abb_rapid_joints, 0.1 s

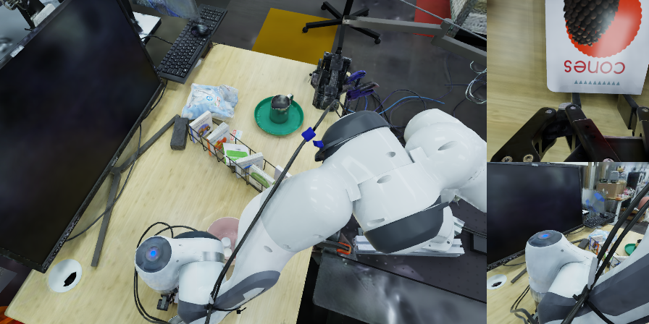R joints 51 47 -17 -98 19 147 14, 558 390 12, 7 2 -100, -15 99 1, 44. Camera 319 494 972, 17 -49 -85, -95 -32 0
MoveAbsJ [50.8,47.2,-16.7,-97.7,18.6,147.1,14.4], vmax, fine, tool0;
g_MoveTo 44.1;

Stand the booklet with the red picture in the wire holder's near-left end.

MoveAbsJ [53.7,42.4,-17.8,-106.4,18.2,149.9,16.2], vmax, fine, tool0;
g_MoveTo 43.8;
